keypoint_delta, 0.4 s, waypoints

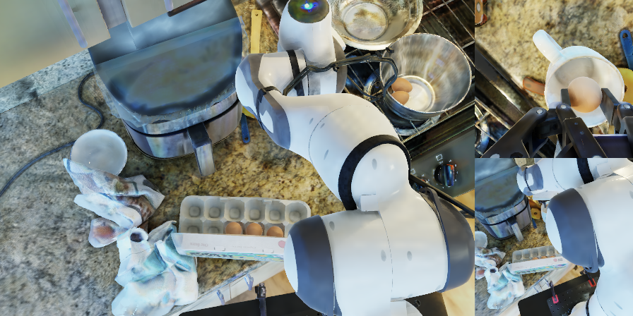R 118 1165 527, 1 100 -3, -97 1 23, 36. Camera 1284, 0 95 32, 100 0 0

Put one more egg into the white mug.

R500524499487501507506499503
